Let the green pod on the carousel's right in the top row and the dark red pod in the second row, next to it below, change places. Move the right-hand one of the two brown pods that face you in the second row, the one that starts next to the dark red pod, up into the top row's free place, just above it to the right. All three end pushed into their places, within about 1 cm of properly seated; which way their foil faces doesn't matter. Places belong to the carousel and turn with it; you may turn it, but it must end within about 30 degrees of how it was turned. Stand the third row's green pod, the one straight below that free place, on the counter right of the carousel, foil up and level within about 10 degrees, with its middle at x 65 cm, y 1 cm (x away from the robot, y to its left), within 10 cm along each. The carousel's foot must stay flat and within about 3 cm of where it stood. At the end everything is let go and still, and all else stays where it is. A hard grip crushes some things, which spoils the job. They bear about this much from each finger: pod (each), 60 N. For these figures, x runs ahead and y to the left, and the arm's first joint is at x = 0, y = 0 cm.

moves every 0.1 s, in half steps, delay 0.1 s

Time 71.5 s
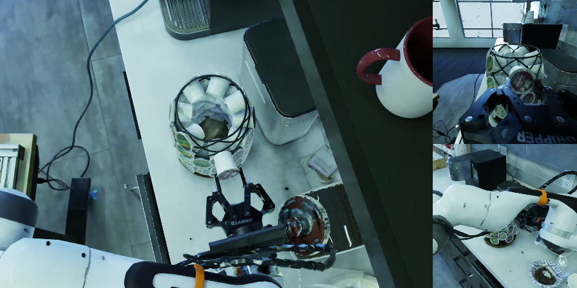C574 R503728300474518595597503526048e411678254

R495498502499508494490
R496500502499508494490
R498500501499508494490
R496500502500506496490
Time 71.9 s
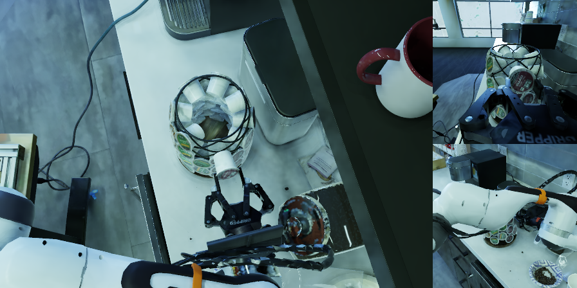C574 R503727300476519595597501524048e410676255

R493504503
R493508503
R495512504
R498510505
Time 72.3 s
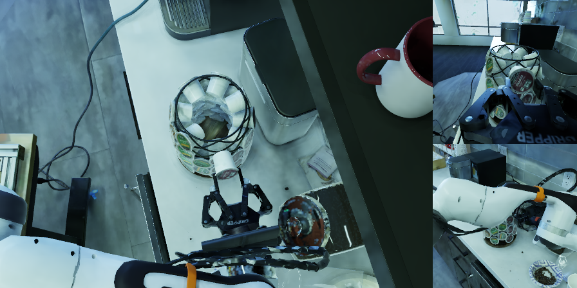C574 R502727300478519596597500522048e409673255

R502506504
hold
hold
R504498498
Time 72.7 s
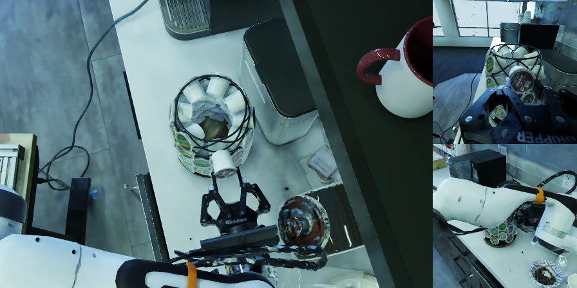C574 R502728300478519596598500522048e408673256

R504500498
R503500501
R502500505
R500502511
R498504516
R498504521
R496506524
R492506526
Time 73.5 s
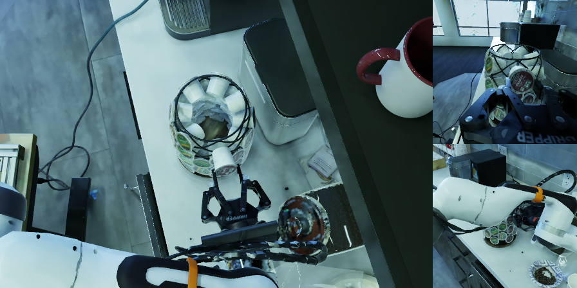C574 R502728303478519596597500523048e409673256

R489506529
R487506530
R486504528
R488502523
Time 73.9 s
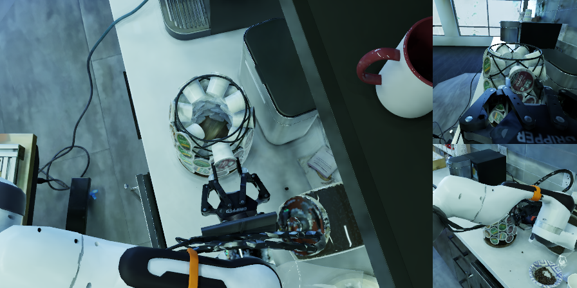C574 R501729307477519595597500523048e409672258

R488502521
R489500520
R489502520
R489500520
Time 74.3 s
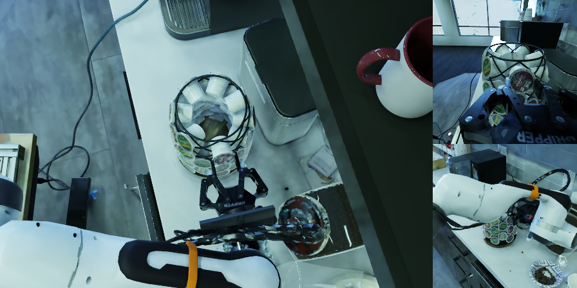C574 R501730309478519595597500523048e408671259

R489500520
R490500516
R492498512
R493498508
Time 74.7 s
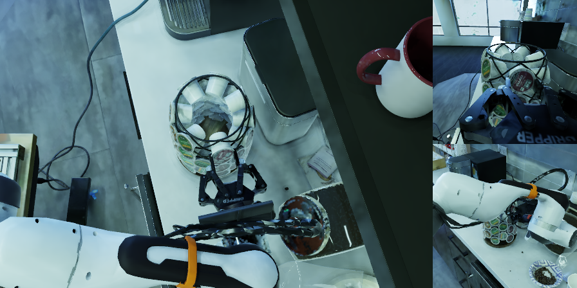C574 R500730311478519596597500523048e408670260

R492498506
R494498505
R494498505
R494498505
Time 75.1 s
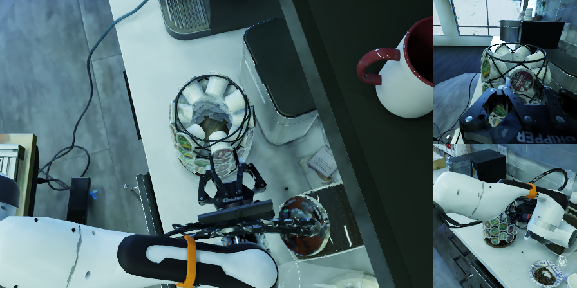C574 R500730312478519596597500523048e407670260

R495498502
R497498499
R498498496
R500498496
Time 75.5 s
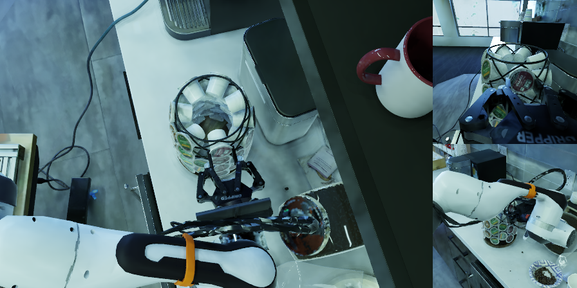C574 R499730312478519596598500522048e407669260

hold
hold
hold
hold
R498500501497500499526
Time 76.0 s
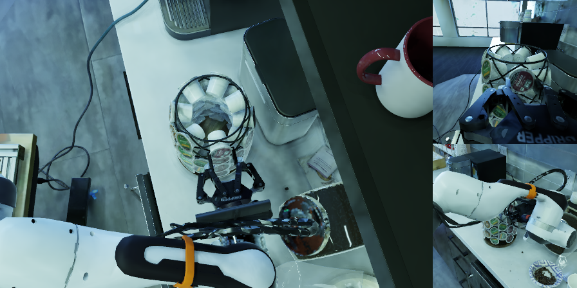C574 R499730312479519596598500522048e407669260

R498500501497500499526
R498500501497500499525
R498502501498500501516
R500506500498500501506
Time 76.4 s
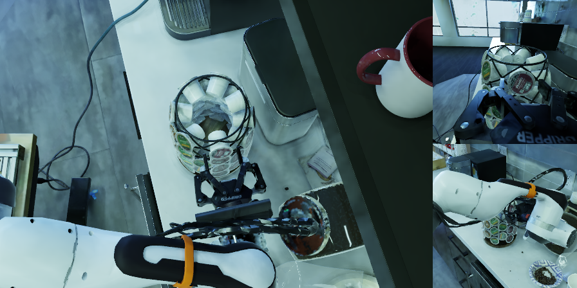C574 R499729312479519596598500522073e407669260

R500508500
R500508500
R500506500
R500504500
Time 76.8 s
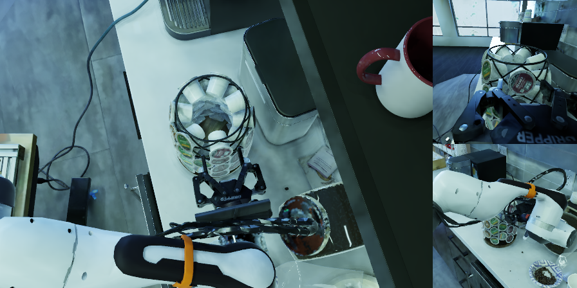C574 R499730312479519596598500522073e406669260

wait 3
R503498488
R506494475
R498492461500512500500
R489486448497524499500
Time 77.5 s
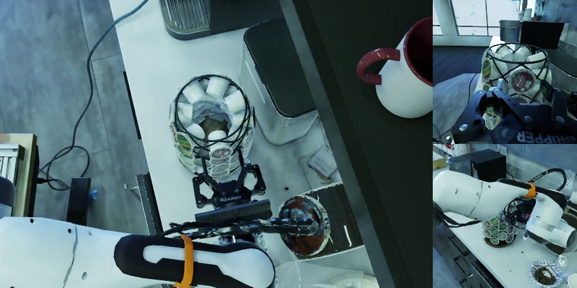C574 R500730310479520596598500521073e405667260

R474484452497538499500
R457478464499548498500
R443476482502554499500
R431478494500556500500
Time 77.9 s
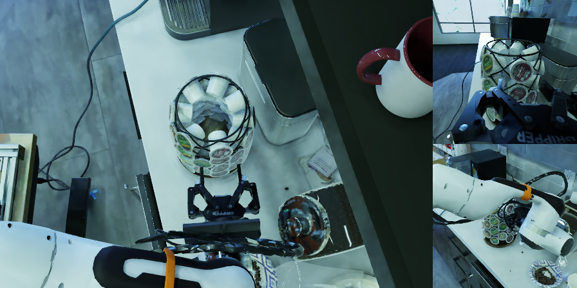C574 R498730304498523597600500502073e396658260

R427482503500558500500
R425484508500558500500
R427484513500558500500
R429484517498558501500
